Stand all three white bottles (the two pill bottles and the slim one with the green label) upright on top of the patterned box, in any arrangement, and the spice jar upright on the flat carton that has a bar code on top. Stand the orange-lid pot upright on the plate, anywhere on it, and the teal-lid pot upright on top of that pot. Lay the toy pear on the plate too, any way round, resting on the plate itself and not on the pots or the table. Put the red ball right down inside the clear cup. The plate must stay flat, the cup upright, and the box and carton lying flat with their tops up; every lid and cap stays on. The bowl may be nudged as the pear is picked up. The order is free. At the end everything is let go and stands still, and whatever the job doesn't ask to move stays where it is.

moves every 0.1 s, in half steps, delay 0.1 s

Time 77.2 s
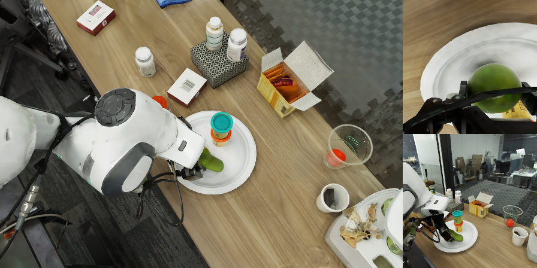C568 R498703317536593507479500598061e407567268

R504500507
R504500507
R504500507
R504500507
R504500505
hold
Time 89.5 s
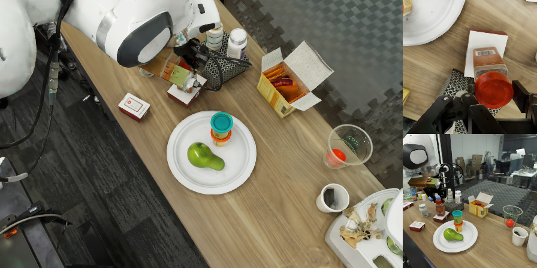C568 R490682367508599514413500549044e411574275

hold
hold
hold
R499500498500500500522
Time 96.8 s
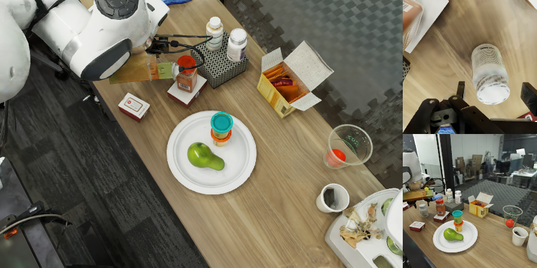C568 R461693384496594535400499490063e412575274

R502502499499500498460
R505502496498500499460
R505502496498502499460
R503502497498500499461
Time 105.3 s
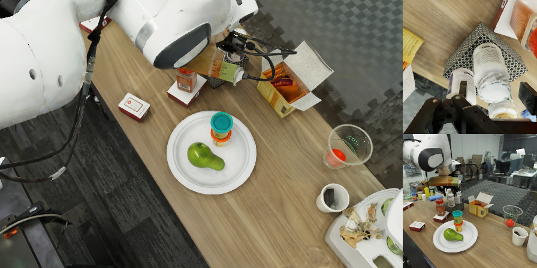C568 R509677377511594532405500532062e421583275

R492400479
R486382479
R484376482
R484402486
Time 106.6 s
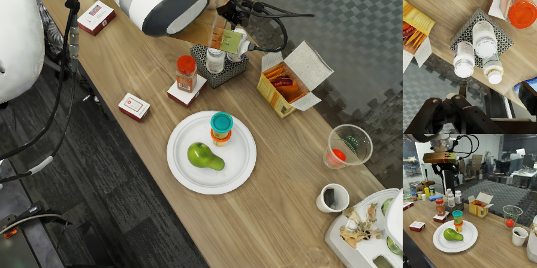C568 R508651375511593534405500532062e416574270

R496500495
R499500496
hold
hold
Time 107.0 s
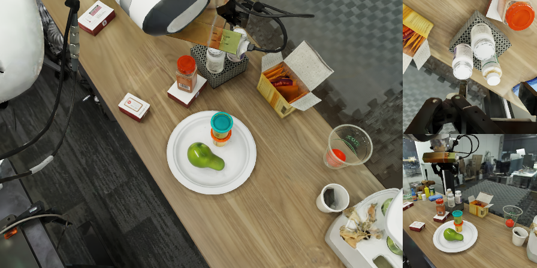C568 R508651375510594533406499533062e416574270

hold
hold
hold
hold
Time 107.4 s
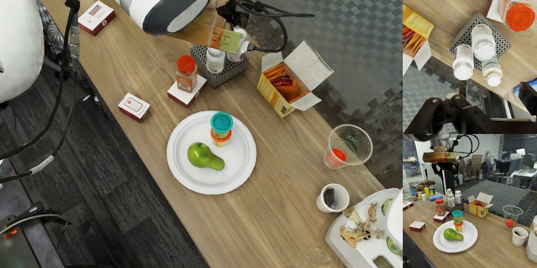C568 R508651374511594533406499533062e416574270

hold
hold
hold
hold
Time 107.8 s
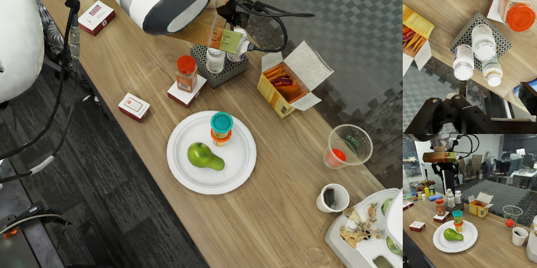C568 R508651374511594532406500533062e416574270

hold
hold
hold
hold
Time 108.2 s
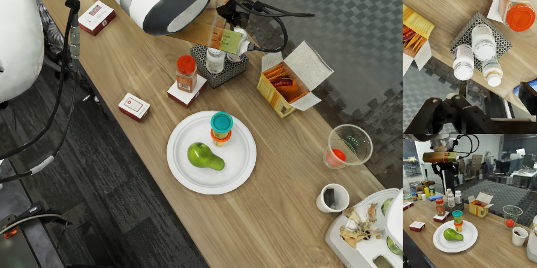C568 R508651374511594532406500533062e416574270

hold
hold
hold
hold
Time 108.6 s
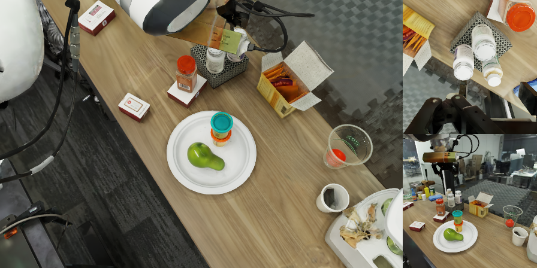C568 R508651374511594532406500533062e416574270

done
